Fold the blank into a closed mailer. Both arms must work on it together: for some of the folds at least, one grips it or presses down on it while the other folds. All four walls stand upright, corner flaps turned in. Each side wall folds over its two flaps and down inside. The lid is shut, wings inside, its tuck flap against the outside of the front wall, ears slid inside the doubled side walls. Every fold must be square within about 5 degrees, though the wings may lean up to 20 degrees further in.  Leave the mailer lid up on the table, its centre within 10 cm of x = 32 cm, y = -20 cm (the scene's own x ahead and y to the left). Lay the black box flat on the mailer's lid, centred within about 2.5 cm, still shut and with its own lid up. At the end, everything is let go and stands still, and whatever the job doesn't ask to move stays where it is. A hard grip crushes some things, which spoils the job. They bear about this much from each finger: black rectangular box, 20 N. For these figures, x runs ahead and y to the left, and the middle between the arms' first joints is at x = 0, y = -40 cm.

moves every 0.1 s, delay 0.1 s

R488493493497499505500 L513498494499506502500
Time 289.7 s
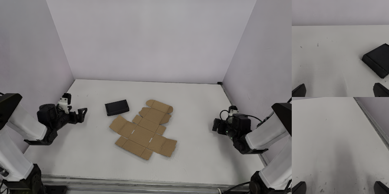C541 R606657381517550585598504479089 L412646393524530592597493477089

R476487486493498511500 L525496488498512504500
R473483485493498513500 L529493486498514504500
R468480483491497516500 L536488483499519505500
R468487480487497517500 L538490481498520506500
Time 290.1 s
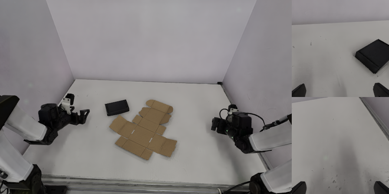C541 R599651378510553584597512481089 L418645390532533589595495468089

R470491481486498516500 L535494482497519505500
R467487480486498517460 L538494481497520506460
R466487478485498518460 L539492482497521506460
R468488479487498516460 L536490485498519505460
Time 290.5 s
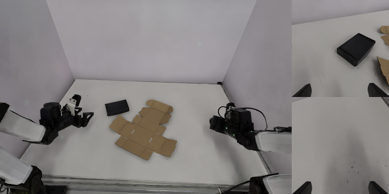C541 R590647373498563578595524483050 L428645384545540580588498452050

R467484478487498517480 L538485487500520505460
R466483477487498518486 L538484486500520505460
R469483480488498517500 L535485487500519504474
R467479480488498518500 L537483486500520504493
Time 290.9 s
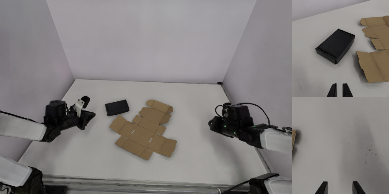C541 R580643367485570570591537483031 L439644379557544569577501436000

R465478479488498518500 L538483485499520505500
R467479481489498517500 L536484485499519504500
R466491480489498517500 L537483484499520504500
R466505479489498518500 L536484483499520504500
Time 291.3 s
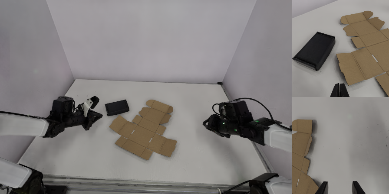C541 R571638362473573562586548481031 L449642375566549557565502424000

R467511480489498517500 L534484484499519504500
R466517479489497518500 L537491482499520504500
R464520480489498519500 L536500481498521504500
R466517483491498518500 L534506482498519504500
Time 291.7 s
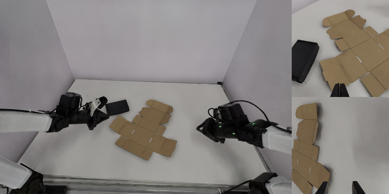C541 R562644355461575553579557477031 L459640370572553544550504414000

R462515484491498519500 L535510482497520504500
R461513485491498520500 L537508482498520504500
R463511487492498519500 L536503485499519503500
R462512485492498520500 L537503484499520503500
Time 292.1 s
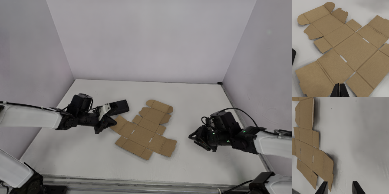C541 R552652349449575543571565472031 L469645365575560529534503406000

R463509487493498520500 L534504484498519503500
R463507488494498520500 L533504485498518502500
R471501493496498516500 L524502487498514501500
R479493499500499513500 L521500488498513501500
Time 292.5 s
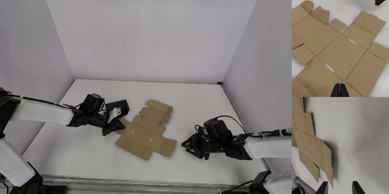C541 R544658343439571535563570467031 L477649361576563516519502402000

R486488503502500510500 L519499490499512500500
R491490502502500507500 L520498491499512500500
R493494500501499504500 L519498490498511500500
R495496498500499503500 L516498491498509500500
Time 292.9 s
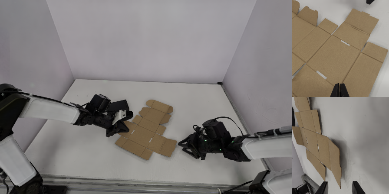C541 R542656345435567537558575467031 L481651359575566509510501401000

R495497498500498503500 L515496492498508499500
R496497498 L514496492498508499500
R498498499 L514497492498508499500
L514496493499508499500
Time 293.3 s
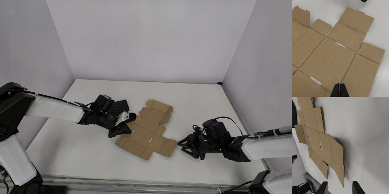C541 R541655344433565536557576468031 L484652357574567504506500400000

L511495494499506498500
L508494495499505498500
L507493497499504497500
L506493497499504497500
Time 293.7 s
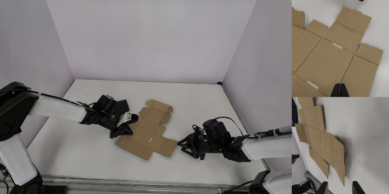C541 R540655344433565535556576468031 L485652357574567503503501400000

L507493497499503497500
L506493498499503498500
L506493498499503498500
L505495499
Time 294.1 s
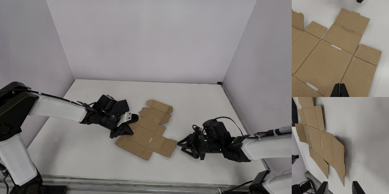C541 R540655344433565535556576468031 L486651357575566501501500400000

L502498498
L500501497
L499502498
hold
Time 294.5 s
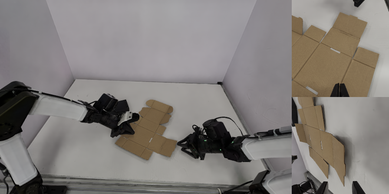C541 R540655344433565535556576468031 L487650356576566499500499400000

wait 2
R498510502501500502500
R495520504503499505500
R493522505503499505500
R490512508504499505500
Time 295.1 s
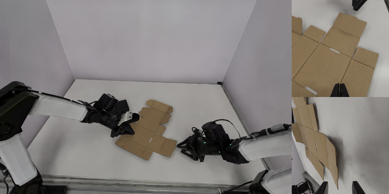C541 R541663343433566533557575467030 L487650356576566499499499400000

R490495511506500506500
R494496507503501503500
R490496508
R486497510
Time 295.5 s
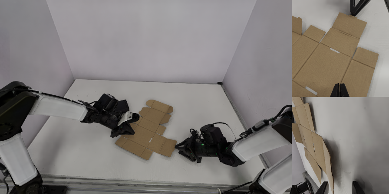C541 R539663345430562536555578470030 L487650356576566499499499400000

R486497511
R484496512
R486496512
R486496512
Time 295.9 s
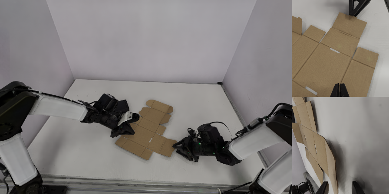C541 R536663346430562535554579470030 L487650356576566499499499400000

R487496512
R488495512
R488494512
R488493512
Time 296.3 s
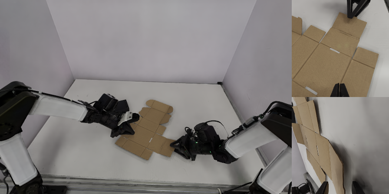C541 R533663348430562536554579470030 L487650356576566499499499400000

R490493510
R493495508
R495497507
R496497506
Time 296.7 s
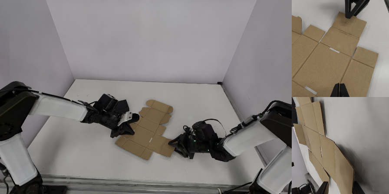C541 R532662349430561536554579470030 L487650356575566499499499400000

R495496506
R496497506
R498498504
R500500502500500500470
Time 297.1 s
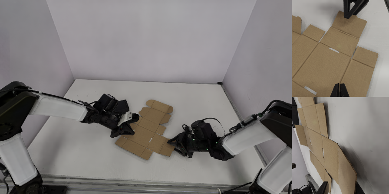C541 R530661350430561537554579471030 L487650356575566499499499400000

R500501500500500500470
R500500500500500500485
R501502499
hold
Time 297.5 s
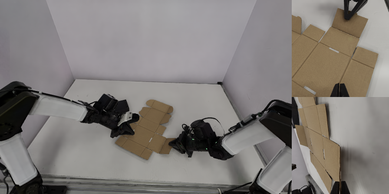C541 R530661350430561537554579471001 L487650356575566499500499400000

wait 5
R508500504500493500500
R516500507500486500500
R520500510500479500500
R520500509500475500500
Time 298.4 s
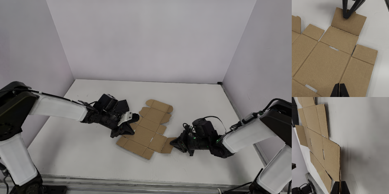C541 R534661354428561533555579473001 L487650356575566499500499400000

R510501500500477500500
R506500495500476501500
R505500492500477501500
R507500495500478502500
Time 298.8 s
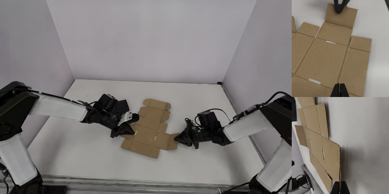C541 R538661357424562521559579483001 L487650356575566499500499400000

R507500495500483502500
R505500494499484502500
R505500494499484502500
R505500497499484502500
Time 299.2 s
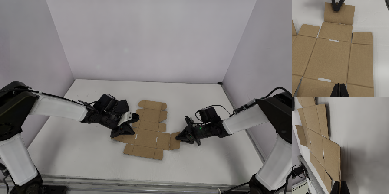C541 R540661359422562511561579491001 L487650356575566499500499400000

R507499497499484502500
R506500495498487502500
R505500493498490502500
R503499491498493502500
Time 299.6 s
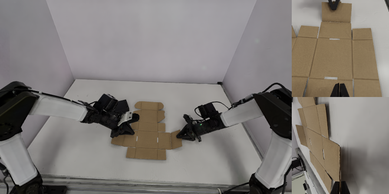C541 R541661360421562503562579497001 L487650356575566499500499400000

R502499491498495502500
R502499492498496502500
R502499493498497502500
R501499494498498502500
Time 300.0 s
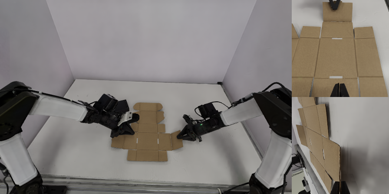C541 R541661359421561501561579499001 L487650356575566499500499400000

R500499496
R499499498
hold
hold
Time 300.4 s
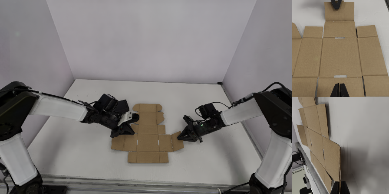C541 R541661358420561499561580498001 L487650356575566499500499400000

hold
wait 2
R500500501501500500514
R500500501501500500514
R500500501501500500512
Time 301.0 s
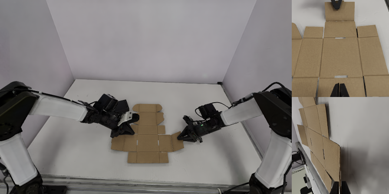C541 R541661358420560498560580498013 L487650356575566499500499400000

hold
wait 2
R514489501
R529478501
R522473514
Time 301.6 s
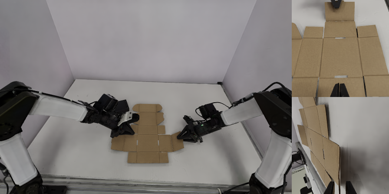C541 R545661358421561499561579496014 L487650356575566499500499400000

R505469526
R489474525502496501500
R484482524499496500500
R483489521496497499500
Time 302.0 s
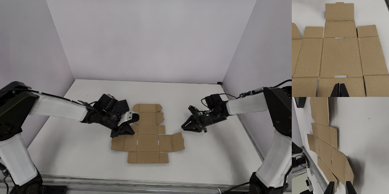C541 R547652370420560504560580500014 L487650356575566499500499400000

R484491519496497499500
R480494523497498498500
R479500522496499497500
R478505522496500496500
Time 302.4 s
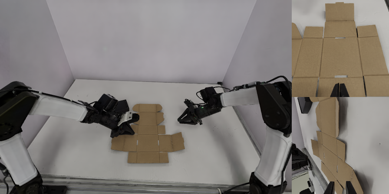C541 R542650379420559502559580501014 L487650356575566499500499400000

R484505513496500496500
R488505511497501495500
R490503511497501495500
R489504513498501495500
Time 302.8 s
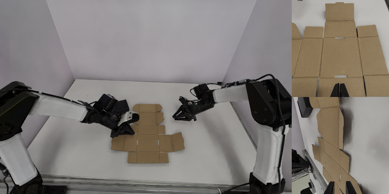C541 R538651384420560500560580500014 L487650356575566499500499400000

R489504511498501495500
R491505507498501495500
R492504506498501495500
R493503506498501495500
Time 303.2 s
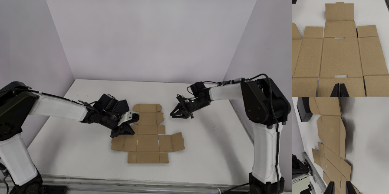C541 R535652388421561500561579500014 L487650356575566499500499400000

R493503506498501495500
R492503506498501496500
R494503503498501496500
R495503500498501496512
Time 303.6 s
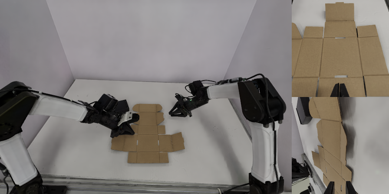C541 R534652391421562500562579499014 L487650356575566499500499400000

R496502499499501496512
R496501499499501496508
R496501499499500496500
R497501499499500497500
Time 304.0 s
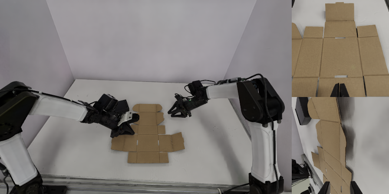C541 R534652391422563500563578498026 L487650356575566499500499400000

R497500499
R499502498
R501502499
hold
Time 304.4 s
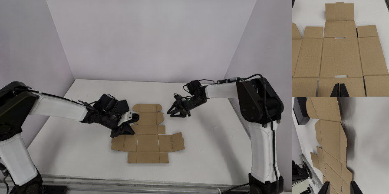C541 R533652390423564500564577498026 L487650356575566499500499400000

hold
hold
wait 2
L506512500
L512523499500499500500
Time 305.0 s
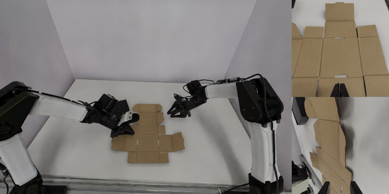C541 R533653390424565499565576497026 L487650356576566499500500400000

L512524499
L512529498
L512523501500497500500
L513521503500497499500
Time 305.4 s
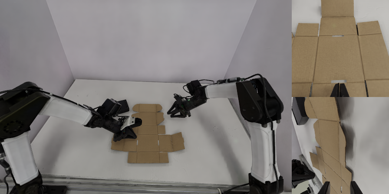C541 R533653390424565499565576497026 L490657355575566499499500400000

L511520502500497500500
L507518502
L504515503
L502514502
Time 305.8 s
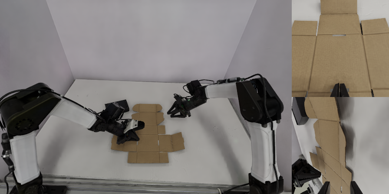C541 R533653390424565499565576497026 L492662355575566500500500400000

L501514501
L501515500
L501515500
L501513500
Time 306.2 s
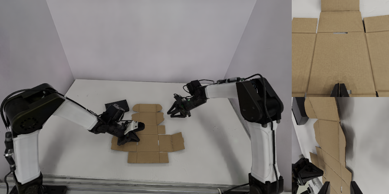C541 R533653390424565499565576497026 L493665355576566501501501400000

L501510500
L501507500
L501506500
L500507499
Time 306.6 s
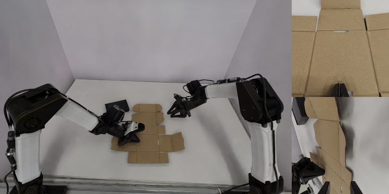C541 R533653390424565499565576497026 L493666355576565501501501400000

L500507499
L500506499
L500504499
L499504499
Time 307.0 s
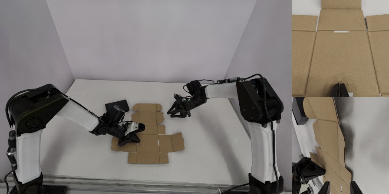C541 R533653390424565499565576497026 L493666356576565501501501400000

L498504498
L498504499
L498504498
L498504498
L498504498
L498504498
L498504499
R496514499 L498504499
R493526498500499500500 L498504499
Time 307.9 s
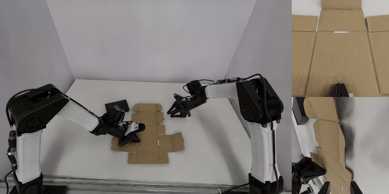C541 R533653391423564500564577498026 L493666356576565502502501400000

R494529497 L498504499
R494527493 L498504499
R494520492 L498504499
R496513493 L498504499
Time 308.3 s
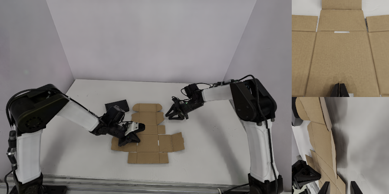C541 R531659391423564500564577500026 L493666356576565502502501400000

R498510493 L498504498
R494509492 L498504498
R489509492497500498500 L498504499
R488510491497500498500 L498504499
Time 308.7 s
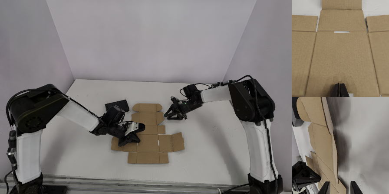C541 R529660392422563500563578501026 L493666356576565502502501400000

R488509492497500498500 L498504499
R490506497 L498504498
R492504499 L498504498
R491503501 L498504499
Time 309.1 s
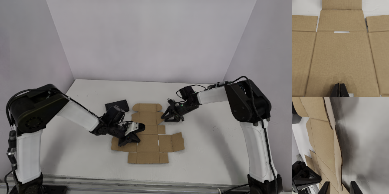C541 R525661389422563497563578499026 L493666356576565502502501400000

R493502501 L498504499
R493501502501502498500 L498504499
R494500502501502497500 L498504498
R496501502501502497500 L498504498
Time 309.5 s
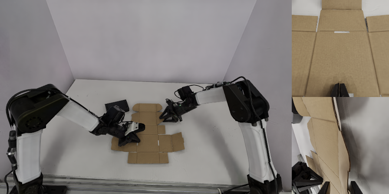C541 R522661389422562497563578499026 L493666356576565502502501400000

R497501502501502497500 L498504499
R500502502500502497500 L498504499
R501503502501502497500 L498504499
R501503502501502497500 L498504498
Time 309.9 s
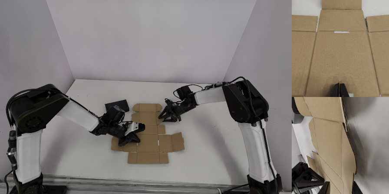C541 R521661389422562497562578499026 L493666356576565502502501400000

R501503502501502497500 L498504499
R501503501500501497474 L498504498
R501502501500501498474 L498504499
R501501500500500499487 L498504499
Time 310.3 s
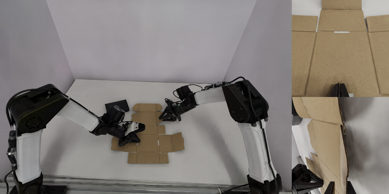C541 R522661390423564498564577499001 L493666356576565502502501400000

L498504498
L498504498
L498504498
L498504498
L498504498
L498504498
L498504498
L498504498
L498504498
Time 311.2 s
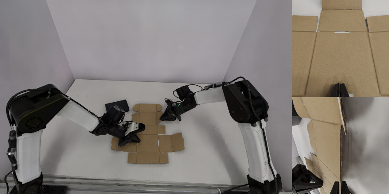C541 R522661390424565498565576499002 L493666356576565502502501400000

L498504498
L498504498
R500496499503500500499 L498504498
R500492498505500500499 L498504498
R500486496509500500499 L498504498
R500480494512500500499 L498504498
R500473492515500501499 L498504498
R499468490516500501499 L497504499
R498467487517499502499 L497504499
